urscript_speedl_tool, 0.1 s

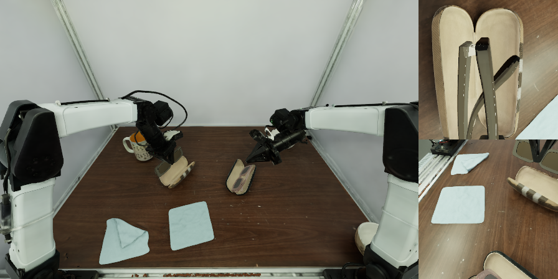R 140 420 399, -85 48 -23, -26 2 97, 0. L -149 470 439, 30 95 -1, 84 -27 -48, 4. Camera 580, 0 63 77, 100 0 0

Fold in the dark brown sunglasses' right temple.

speedl(in_tool([0.000, 0.000, 0.000, 0.00, 0.00, 0.00]), a=5) # right
rq_move(254) # right
speedl(in_tool([0.046, -0.009, 0.089, 0.00, 0.00, 0.00]), a=5) # left
rq_move(255) # left
